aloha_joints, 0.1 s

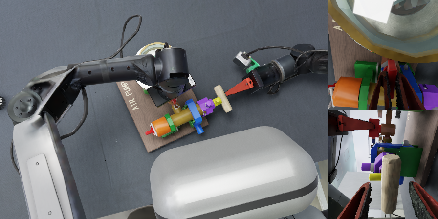R joints -2 133 -96 82 -59 -44, 323 -151 80, -17 99 0, 7 1 -100, 38. L joints -29 171 -72 14 91 -114, 354 4 121, 0 -1 -100, 25 -97 1, 7. Camera 166 75 1037, 17 -5 -98, -26 -96 0
[-0.508, 2.979, -1.249, 0.245, 1.591, -1.987, 0.08, -0.030, 2.317, -1.673, 1.436, -1.038, -0.761, 0.42]

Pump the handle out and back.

[-0.508, 2.979, -1.249, 0.245, 1.591, -1.987, 0.00, -0.028, 2.326, -1.663, 1.424, -1.031, -0.744, 0.41]
